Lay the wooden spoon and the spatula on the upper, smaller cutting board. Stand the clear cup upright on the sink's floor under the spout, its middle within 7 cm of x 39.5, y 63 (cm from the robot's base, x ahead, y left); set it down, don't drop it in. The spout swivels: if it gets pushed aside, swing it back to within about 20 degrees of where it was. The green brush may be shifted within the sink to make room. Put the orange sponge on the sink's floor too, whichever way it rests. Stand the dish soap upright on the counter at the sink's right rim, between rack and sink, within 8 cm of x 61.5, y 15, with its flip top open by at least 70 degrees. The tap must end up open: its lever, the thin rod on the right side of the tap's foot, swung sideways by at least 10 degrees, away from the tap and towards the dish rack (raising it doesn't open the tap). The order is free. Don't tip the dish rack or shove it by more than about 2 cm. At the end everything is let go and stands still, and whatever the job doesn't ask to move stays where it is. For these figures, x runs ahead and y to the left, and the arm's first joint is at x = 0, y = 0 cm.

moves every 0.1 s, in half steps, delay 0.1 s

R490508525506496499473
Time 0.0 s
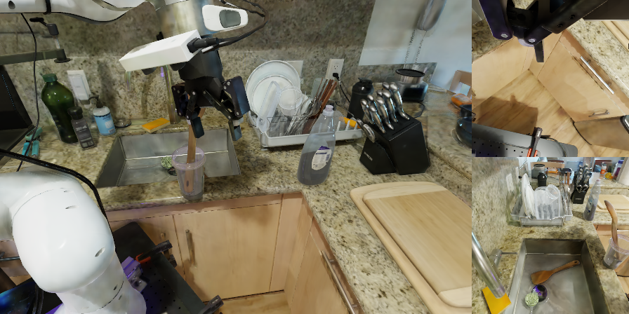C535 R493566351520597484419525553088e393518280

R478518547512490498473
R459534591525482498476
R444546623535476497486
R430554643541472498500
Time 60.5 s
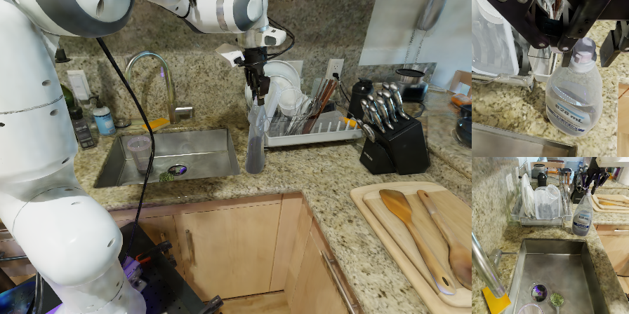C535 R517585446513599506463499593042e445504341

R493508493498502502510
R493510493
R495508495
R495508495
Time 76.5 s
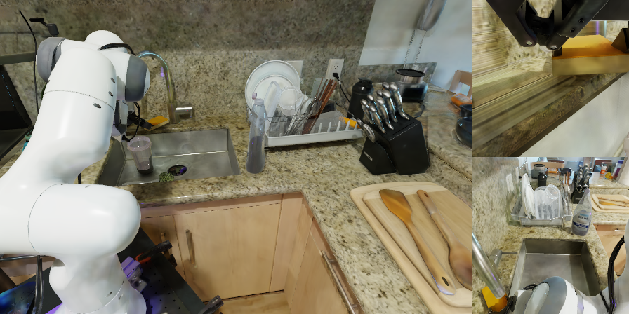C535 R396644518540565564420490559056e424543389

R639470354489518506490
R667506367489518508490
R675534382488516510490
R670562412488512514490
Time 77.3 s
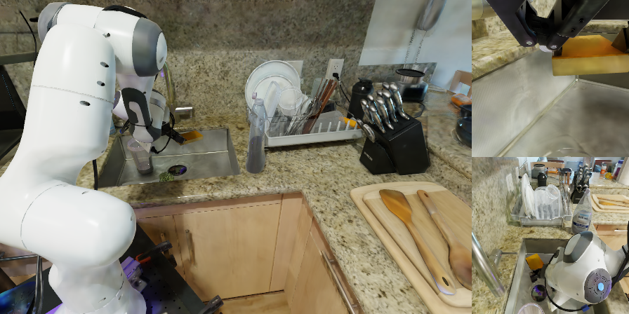C535 R442651493547573550433493574056e440528379

R589620516496502514490
R561608526498500514490
R544596529500500512490
R524590528500498510490
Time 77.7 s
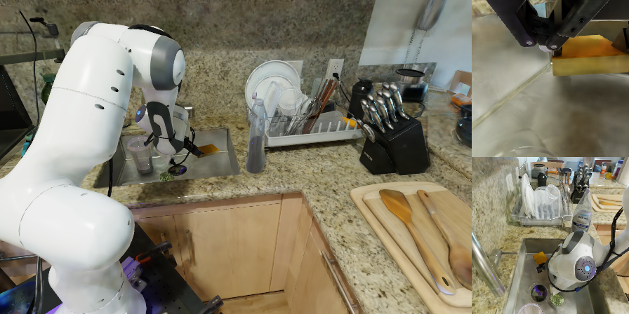C535 R458667492547576546436493577056e447536383

R510588526503496509490
R498578522503496509490
R495572519503496507490
R491548519503494507490
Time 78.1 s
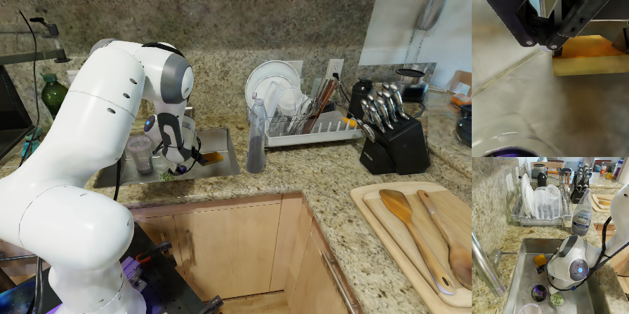C535 R462679493546577545438492578056e450545388

R491530517503494505490
R491514517501494504490
R492506515501494504490
R490506513501494504490
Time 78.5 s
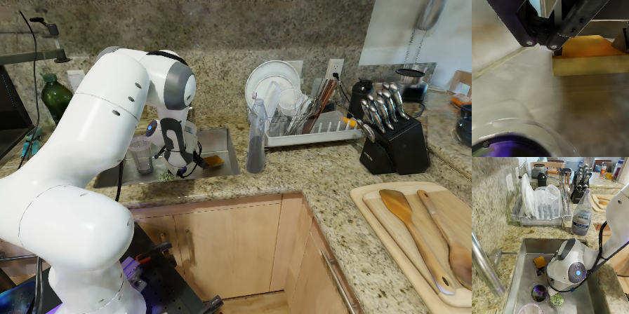C535 R462682494546577545438492578056e450548389

R490506511501494504490
R493508507
R495508505
R497506504
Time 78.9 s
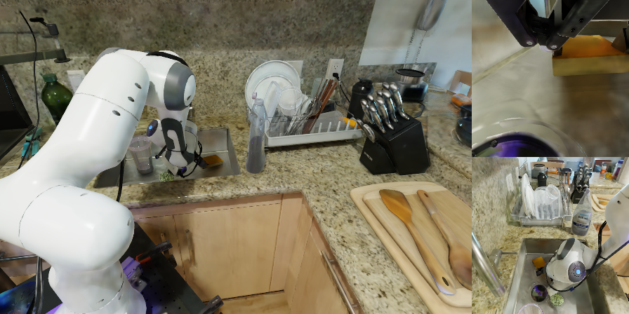C535 R461683495544577546436490576056e450549390

hold
hold
hold
hold
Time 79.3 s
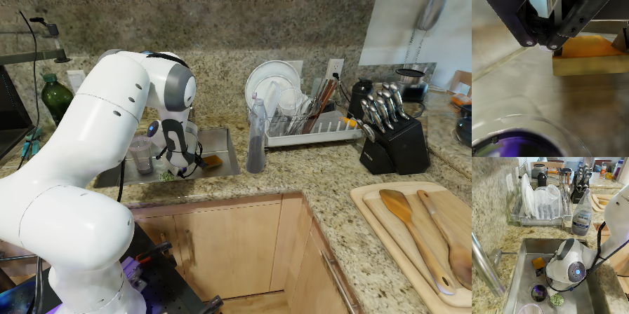C535 R461683495543577547436490576056e450550390

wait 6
R500498498500502500533
R500496498500502500533
R500496498500500500533
R500496498500500500525
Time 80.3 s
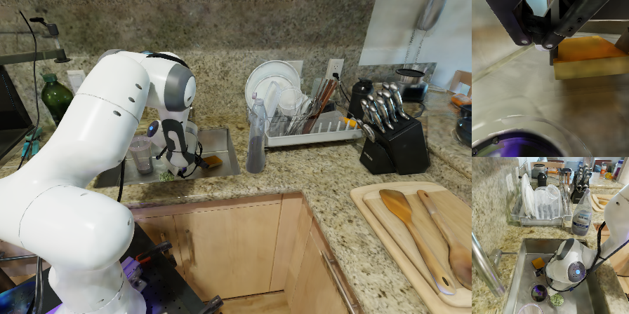C535 R461683496543577547436490576072e450549390

R497470493500500500516
R493442491500500500506
R486394488498490502500
R479356480493478503500
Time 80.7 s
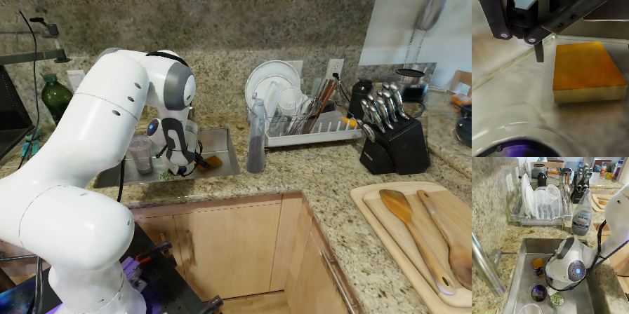C535 R460680497543577548435489575088e450547389

R477344482485456504500
R482348485479438503500
R489366492478428500500
R495410491482442499500
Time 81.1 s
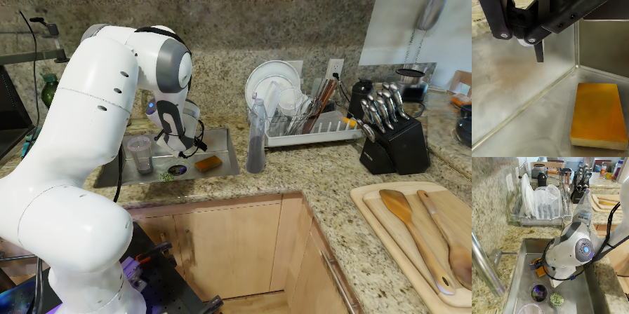C535 R456659499531579553421490561088e451536382

R492426499486446498500
R486450498488456498500
R481446515488448496500
R485452516492456497500
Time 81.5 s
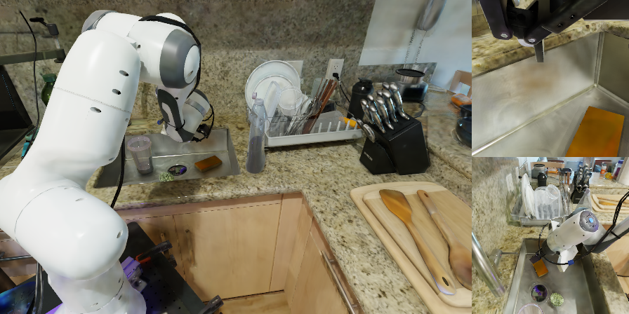C535 R456646501518582555408494539088e457530376

R489442529492448497500
R494452525494456497500
R496454548497444495500
R501458569499436494500
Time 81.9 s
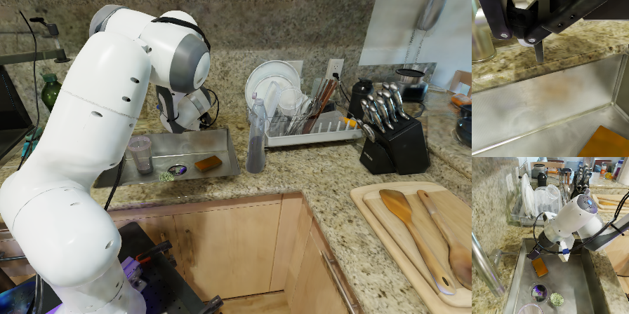C535 R454637505507583556402496518088e463531373

R502476591501438494500
R501494606503444496500
R497522607500462500500
R491542604499476504500
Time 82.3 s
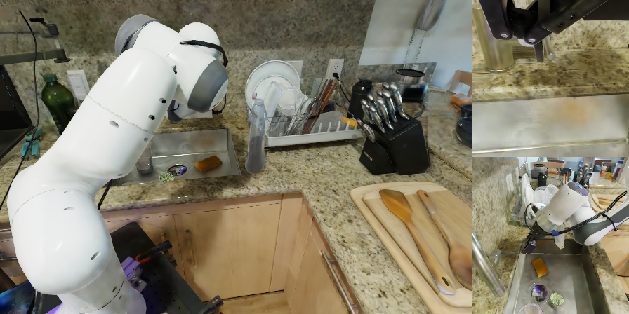C535 R454632516496582557400502490088e471538374

R490546588497486504500
R488542573497492504500
R494528550495494503500
R501514533
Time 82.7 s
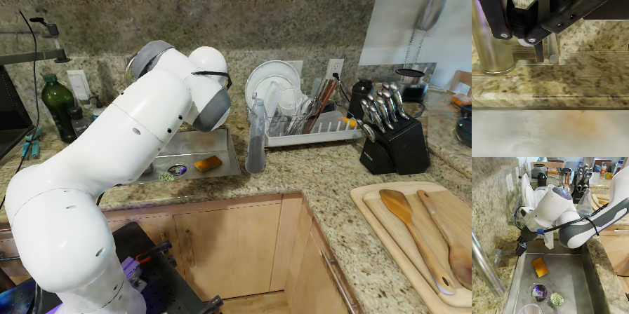C535 R452637527491581558401501483088e472551380

R507504517
R507500509
R505500505
hold
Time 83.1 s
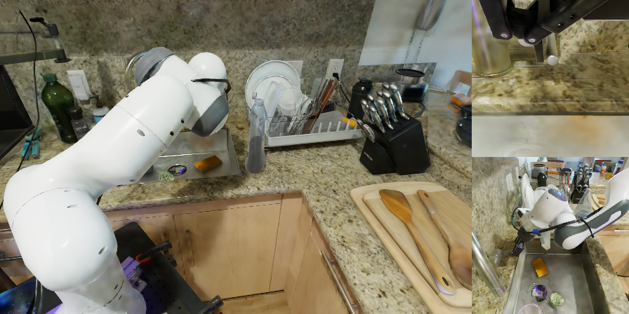C535 R453638529491581557401500483088e471554383

hold
hold
hold
hold
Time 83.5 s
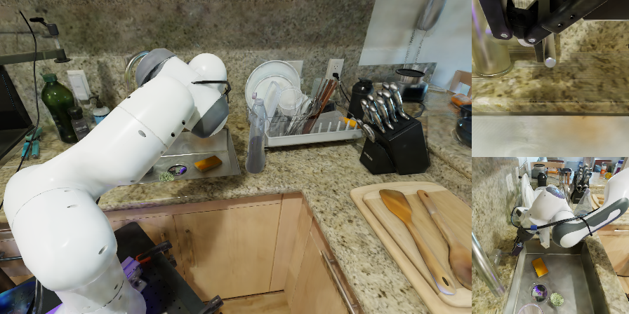C535 R453638530489582556402500482088e471555383

hold
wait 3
R510498500
R522498500
R528500500
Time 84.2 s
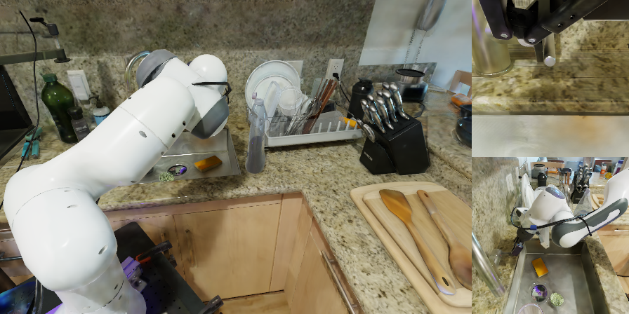C535 R453639530489582556402499482088e471556383

R533500499
R533500499
R531500499
R529500497
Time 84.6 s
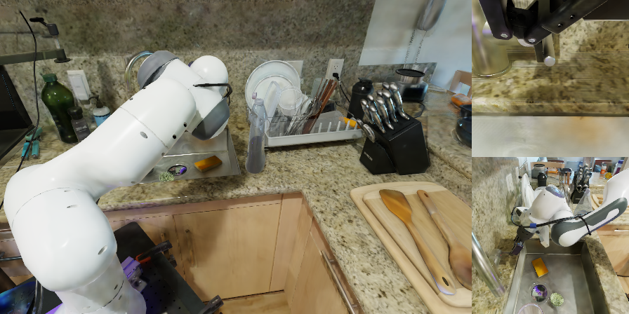C535 R454639531488582556402499481088e472556383

R529500497
R527500496
R527500496
R525500496
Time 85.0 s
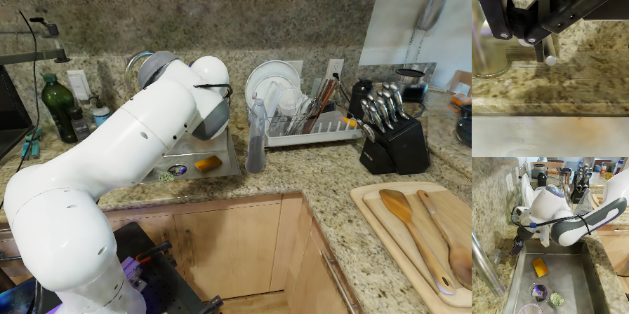C535 R454638531488582556402499481088e472556383

R521502497
R512502498
hold
R496500499
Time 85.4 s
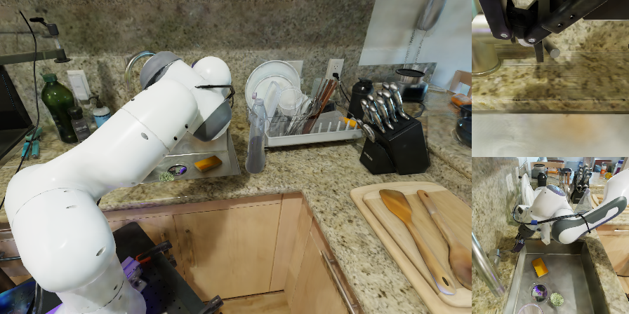C535 R458639530489582556402499482088e473557382

R492500501
R490500500
R490500500
R490500500
R490500500
R490500500
R490500500
R492500501
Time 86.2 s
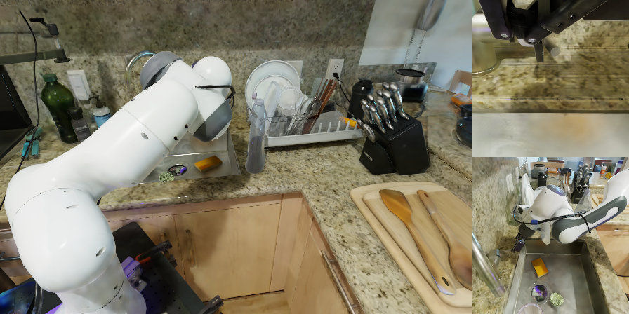C535 R458639530489582556402499482088e473557382

R494500501
hold
hold
hold
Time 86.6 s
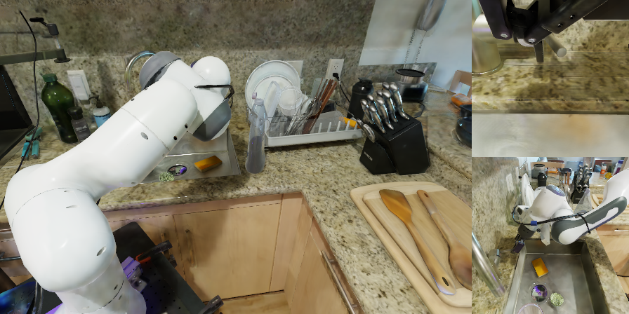C535 R457639530489582556402499481088e473556382

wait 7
R499478482
R496456461
R505432418
R516412377
R523412354
R528420340
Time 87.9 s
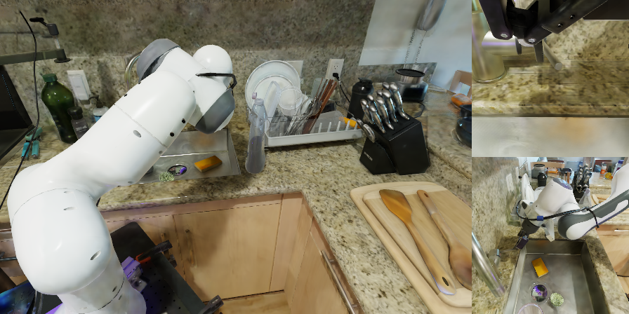C535 R459630524490582557402500482088e475548376

R516442361
R502460387
R488476425
R481486456
